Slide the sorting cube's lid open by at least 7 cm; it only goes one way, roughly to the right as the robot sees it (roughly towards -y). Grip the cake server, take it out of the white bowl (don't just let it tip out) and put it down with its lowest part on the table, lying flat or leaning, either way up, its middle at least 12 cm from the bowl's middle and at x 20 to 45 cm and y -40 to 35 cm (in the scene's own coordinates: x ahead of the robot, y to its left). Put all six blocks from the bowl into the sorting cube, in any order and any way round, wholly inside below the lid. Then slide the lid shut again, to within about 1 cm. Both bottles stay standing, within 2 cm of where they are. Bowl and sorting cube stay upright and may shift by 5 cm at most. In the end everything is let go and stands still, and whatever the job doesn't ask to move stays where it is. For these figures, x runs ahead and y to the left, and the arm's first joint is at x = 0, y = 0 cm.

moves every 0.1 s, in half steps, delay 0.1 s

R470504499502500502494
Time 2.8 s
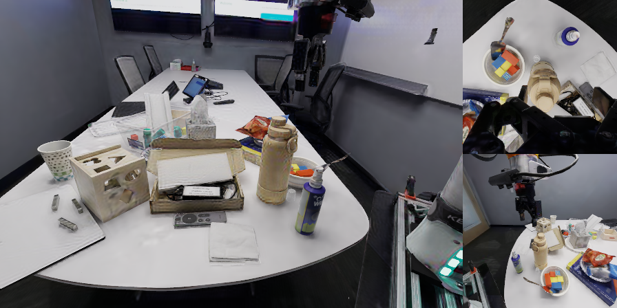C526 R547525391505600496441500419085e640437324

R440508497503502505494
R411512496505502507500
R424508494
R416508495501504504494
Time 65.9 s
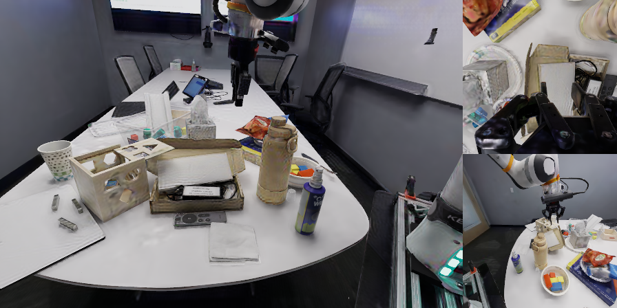C526 R509540422496599515520515403036e605435348

R602506509498500502500
R604510507496500501500
R612514510494500501500
R599514506
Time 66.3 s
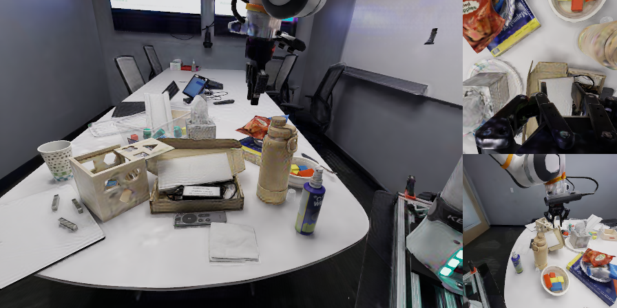C526 R521540426496599513520513403036e610434346

R599520504494502499505
R601526502494500499505
R609534504492500497500
R594530499492500499500
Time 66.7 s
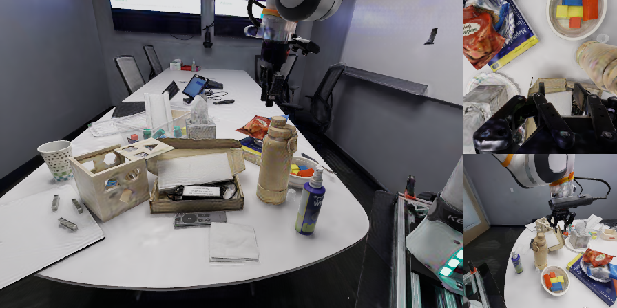C526 R532542430497599510520510403041e614434346

R592540499494502499500
R590548496494502499500
R594558497
R578550496
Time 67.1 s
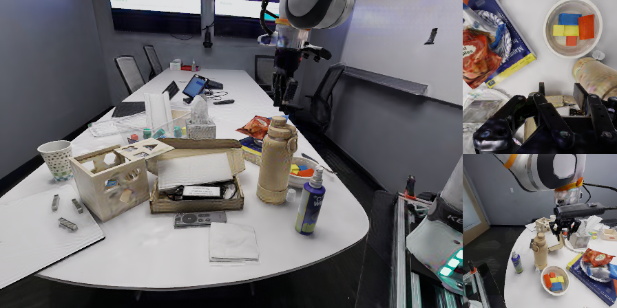C526 R543547433499600506520506402041e615434346

R568562496
R562572495499500504500
R564586495
R556576496
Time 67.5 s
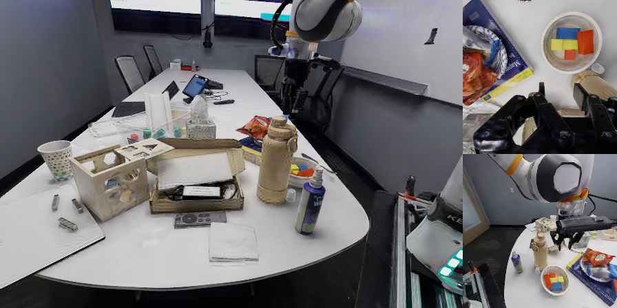C526 R552555434499600504520504402041e616434347

R548584495500500502500
R540590493
R538598491500500500500
R536586490
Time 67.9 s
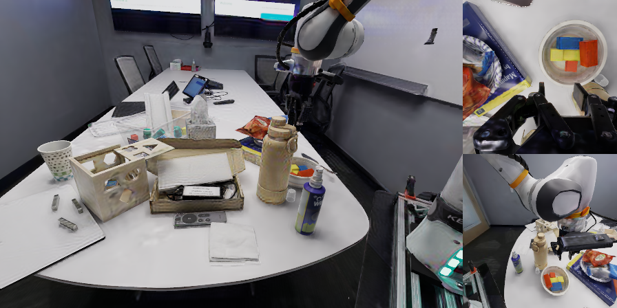C526 R557565435499600503521503402041e613435351

R530580489498502500500
R526570491
R522562490
R522554490
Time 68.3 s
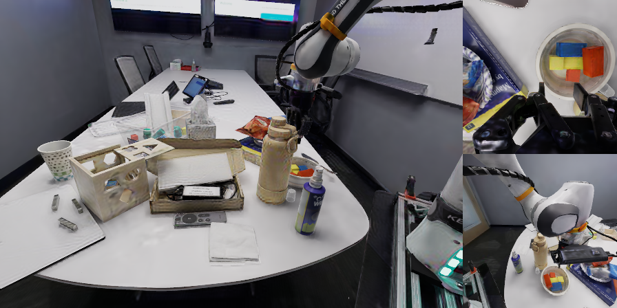C526 R559576435500600501521501402041e607436357

R523546488
R521538488
R521532488
R521530486
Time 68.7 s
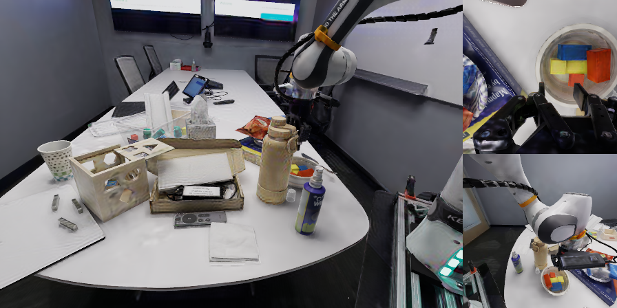C526 R559581436501600501521501402041e604438360

R521528486
R521530486
R521524486
R519518485
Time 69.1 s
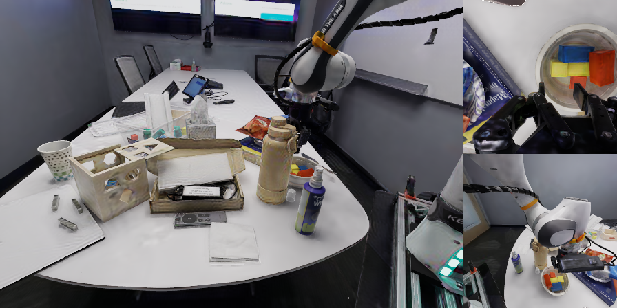C526 R560584436501600501521501402041e602439362

R519514485
R517510485
R517508485
R517508485
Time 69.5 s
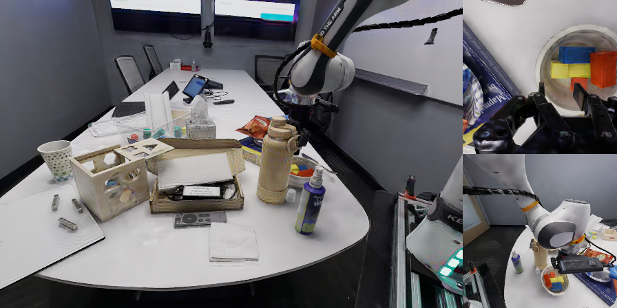C526 R560586436501600501521501402041e601439362

R517506485
R513502486
R506496491
R499492494
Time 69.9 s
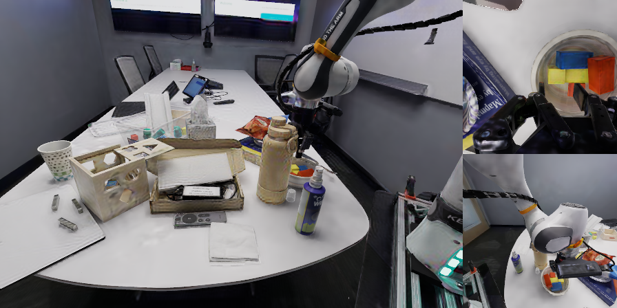C526 R563588434500600502520502402041e602439363

R497490495
R496492497
R498496498
hold
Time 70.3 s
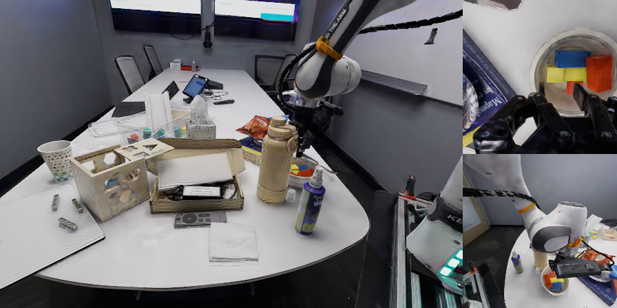C526 R562586434499600502520503402041e603439362

hold
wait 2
R497524508494496499500
R494544513491494496500
R493544515492494497500
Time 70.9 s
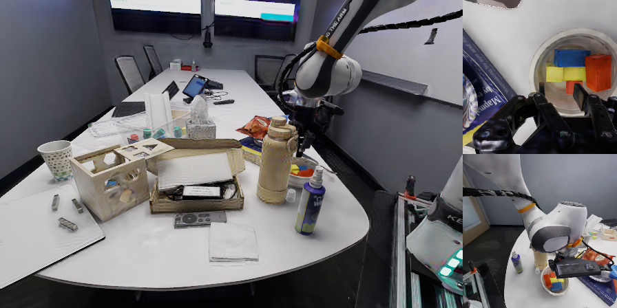C526 R562587433499600502521502402041e603439362

R493554517495496495500
R493556517
R493548517
R492546519
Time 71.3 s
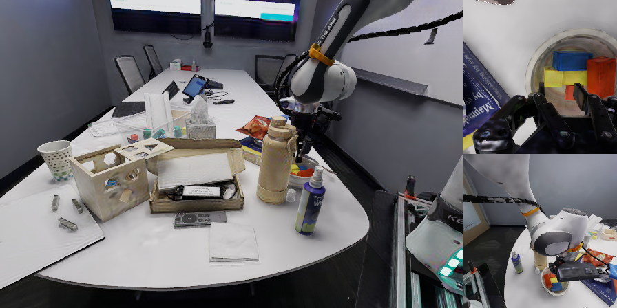C526 R562592433500600498522498403041e599441366

R492542519
R492534519
R492532519
R492530519
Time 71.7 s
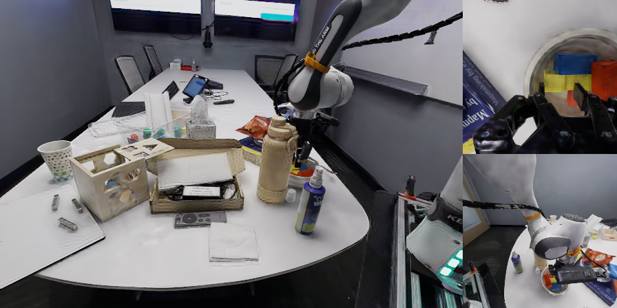C526 R562597433500600498523498403041e596443369

R492532519
R496526513
R499522508
R499516508
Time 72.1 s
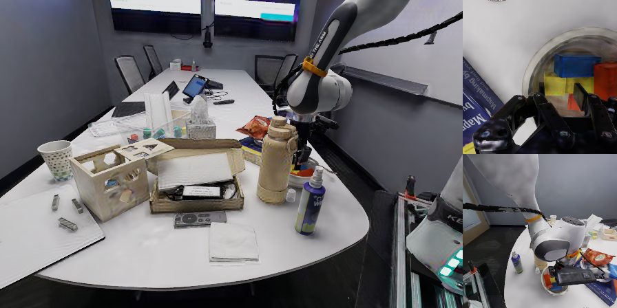C526 R563599433501600498523498403041e595444370

R496512509
R496512509
R496510509
R498510510
R498510510
R498510510
R497508508
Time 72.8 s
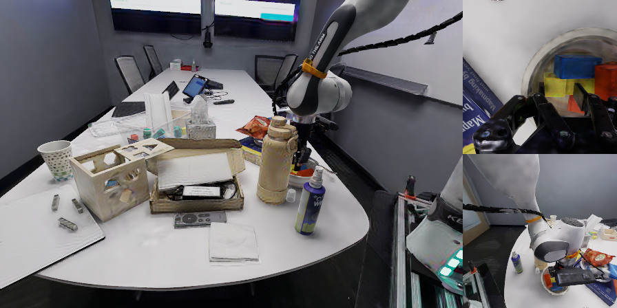C526 R563600433501600498523498403041e594445371

R497506506
R497502506
R497500506
R497500504
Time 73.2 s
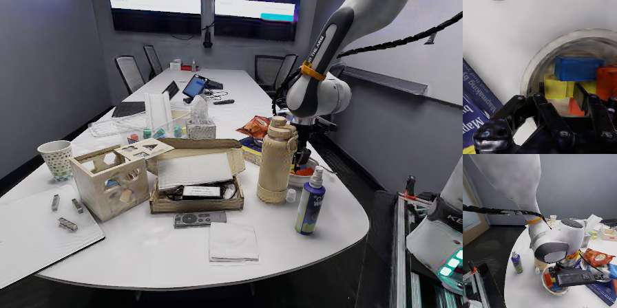C526 R562601434501600499523499403041e594445371

hold
hold
hold
hold
R500498498498500500460
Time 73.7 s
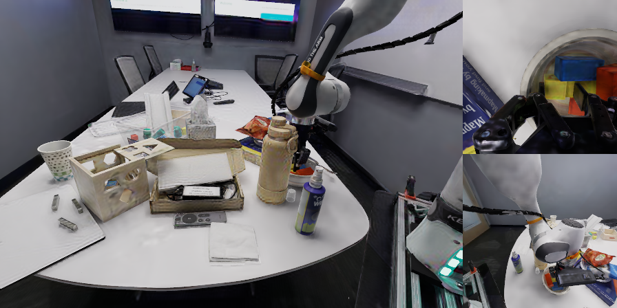C526 R562601434501600499523499403041e593445372

R500498498498500500460
R500500498498500500463
R503502494498500500471
R503502494498500500472
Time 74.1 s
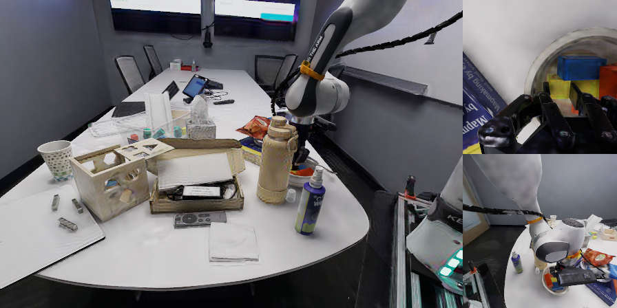C526 R562601435500600500523499403029e593445372

R503502494498500500472
R503500494
R503500494
R503500494
R503500496
R503500496
R503500496
R503500496
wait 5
R503472492
R508444487
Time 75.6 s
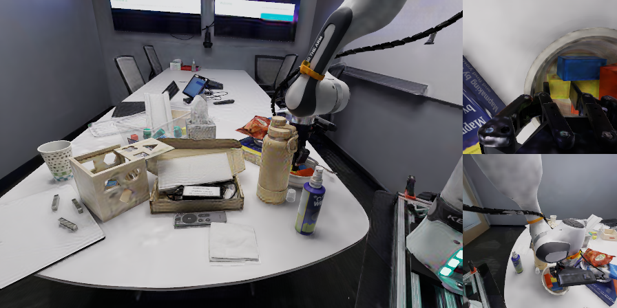C526 R562601434500600498523498403029e594445371

R506414491
R502390500
R495362507
R488344508506504503490
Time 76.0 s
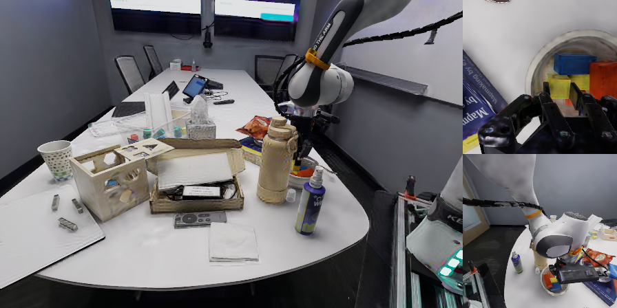C526 R563593433501600496525496403029e599441366

R477330506506506503490
R464324506506506503490
R445328502506506503490
R429336499506506503490
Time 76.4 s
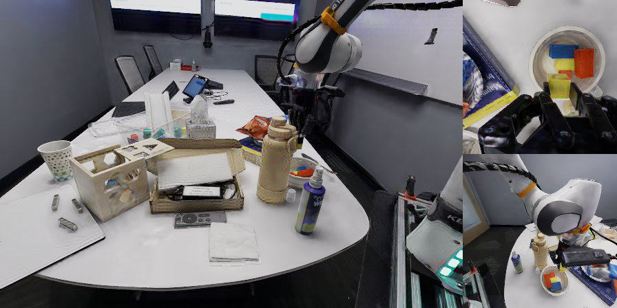C526 R560571432499600495524495403029e610435354

R408356491506508501490
R391372486506508501490
R387406483504508501490
R391432484504508501490
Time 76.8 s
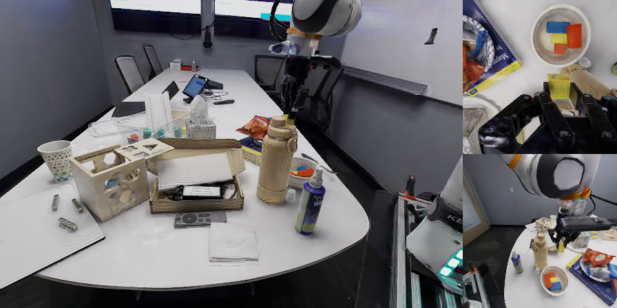C526 R548550429497600495524496403029e616434346

R397450487502510502490
R418466495502510502490
R413476496502510502490
R408484493502510502490
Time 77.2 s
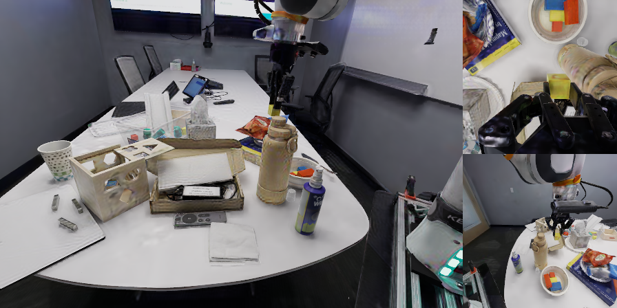C526 R535543425496600495523496403029e614434346

R394486489501510504490
R408488491502510502490
R406490493502510502490
R402492492500510502490
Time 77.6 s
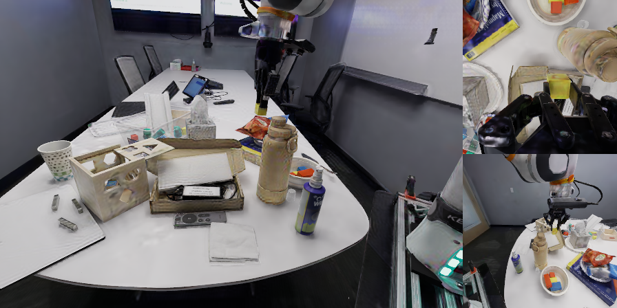C526 R524542421494600495522496403029e611434347

R392492488500510502490
R406494493502510502490
R402494490502510502490
R399494488502510502490
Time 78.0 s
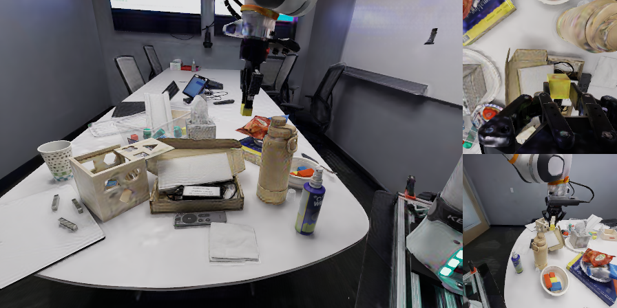C526 R513542417493600494521496402029e605435350

R389494486501510504490
R404494491501510504490
R402496490502510502490
R398496489502510502490
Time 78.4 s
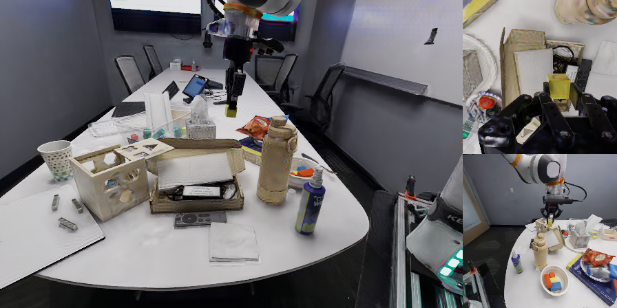C526 R502542413492599493520495402029e600437352

R389494486501510504490
R403494488502508502490
R401496488502508502490
R397496487502510502490
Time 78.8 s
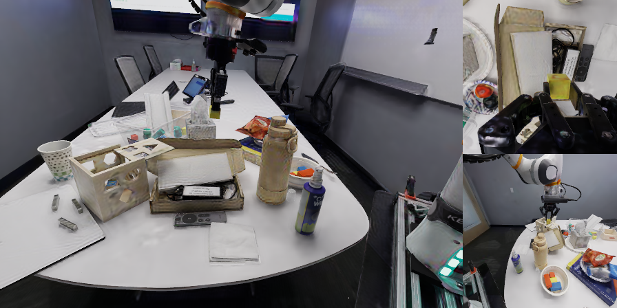C526 R490542410491599493519495402029e594439354

R387494483501510504490
R403494488502510502490
R401496486502510502490
R397496485502510502490
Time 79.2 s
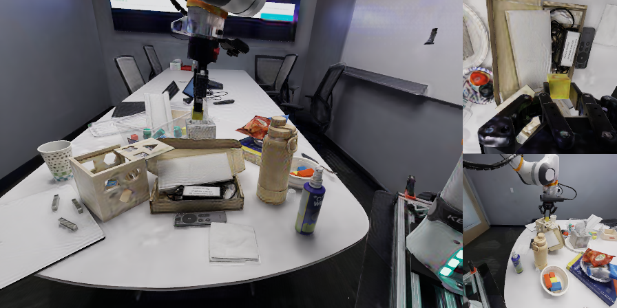C526 R479542406489599492518494402029e587442356

R387496483502510502490
R401496486502508502490
R399498486502508502490
R395498487504510503490
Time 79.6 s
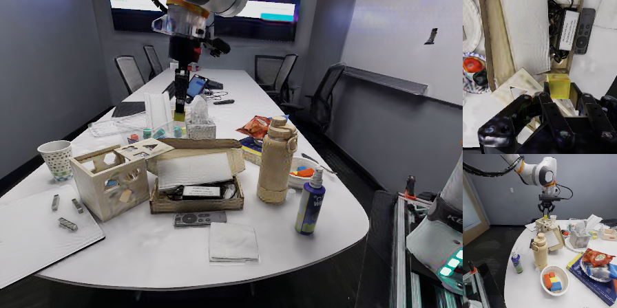C526 R467543402488599491517493402029e580446358

R387498483503510505490
R401498488504510503490
R401506486504510503490
R397512487504510503490
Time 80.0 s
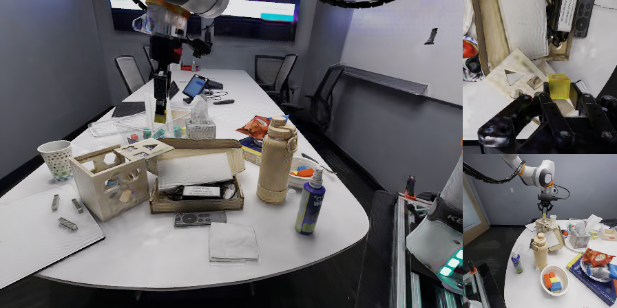C526 R456543398486599490516492402029e573451359

R389516484504510503490
R403516488506508503490
R403526488506508501490
R404536489506508501490
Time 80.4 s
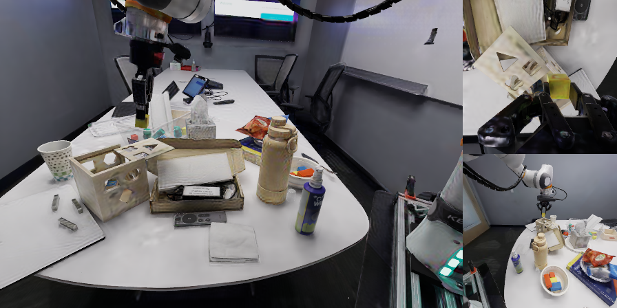C526 R445546394485598489514491401029e566458360

R401540488508508499490
R412536492508506499490
R420538495508506499490
R429536499508506501490
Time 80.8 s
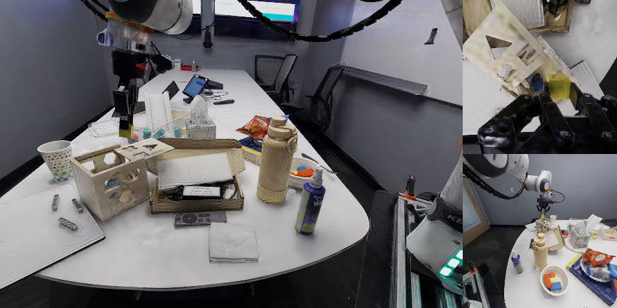C526 R435552391485598488514490402029e558467361

R437532501510508502490
R445528500510508502490
R451520499510506502490
R455514500510506500490
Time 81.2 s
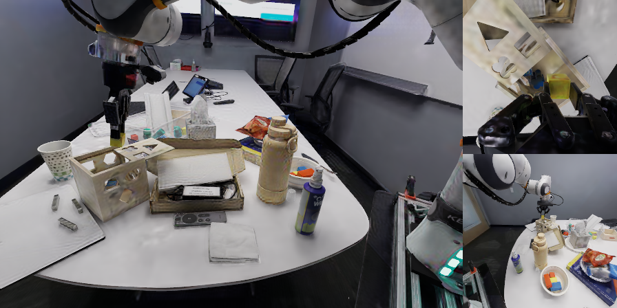C526 R430558390485598488514490401029e553474362

R459510501510506500490
R461510501510506500490
R464512499510506502490
R464512499510508502490
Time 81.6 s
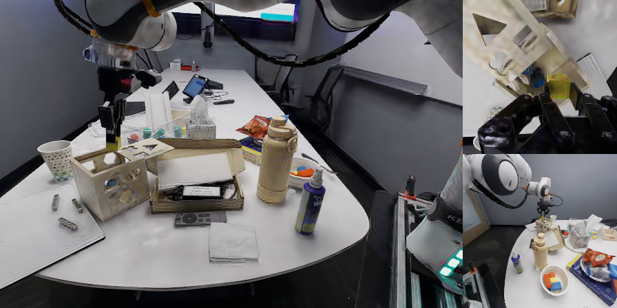C526 R427560389485598488514490402029e551479362

R467508500510508502490
R471504501510506502490
R473500501510506502490
R477496502510506502490
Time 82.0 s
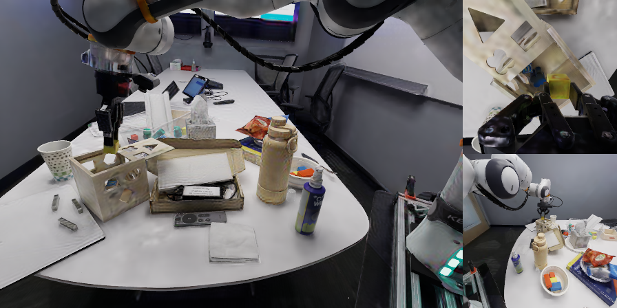C526 R426562389485598488514490401029e550481362

R477496502510506500490
R479496502510506500490
R482498501508506499490
R488500500506504501490
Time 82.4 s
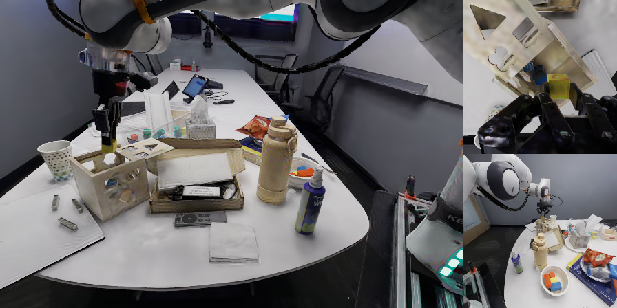C526 R424561389484598490513492401029e549482362

R495502505
R499500508
R501498508
R501498504
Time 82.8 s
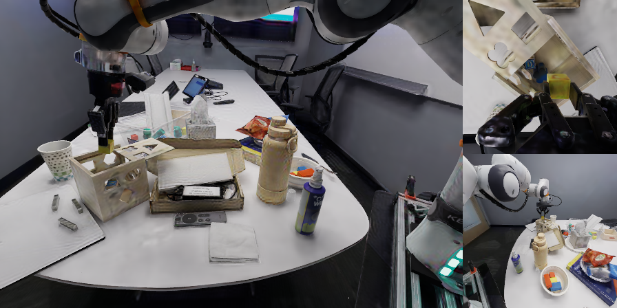C526 R423562389484598492511494401029e548484361

hold
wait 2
R490526498
R482554499496502501490
R476576498
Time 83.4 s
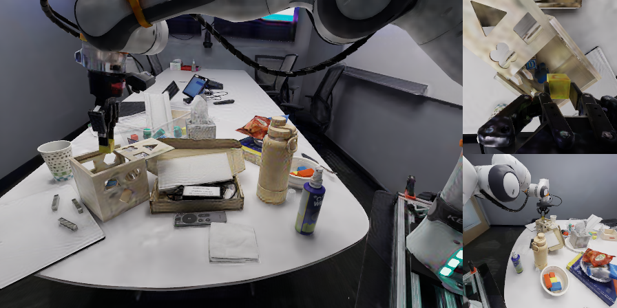C526 R423563389484599493511494401029e548485361

R472588497
R470588495
R471584493
R471574493
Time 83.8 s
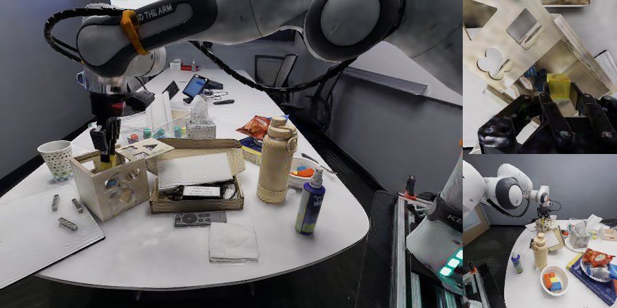C526 R421575389486599492511493401029e545493361

R473562493
R476544498
R478536500
R480530500
